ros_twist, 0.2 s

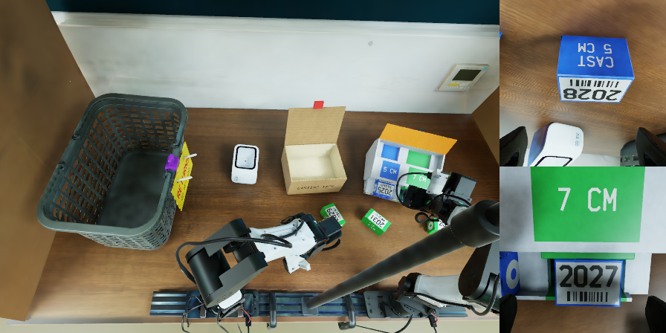R 313 -378 90, 60 -16 -79, -27 -96 -1, 89. L 187 103 90, 46 28 -84, -52 85 0, 75. Camera -119 211 940, 54 -3 -84, 0 -100 4

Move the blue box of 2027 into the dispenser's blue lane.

right_twist: {linear: {x: -0.005, y: 0.005, z: -0.007}, angular: {x: 0.01, y: 0.02, z: 0.01}}
right_gripper: {position: 0.089}
left_twist: {linear: {x: 0.000, y: 0.000, z: 0.000}, angular: {x: 0.00, y: 0.00, z: 0.00}}
left_gripper: {position: 0.076}
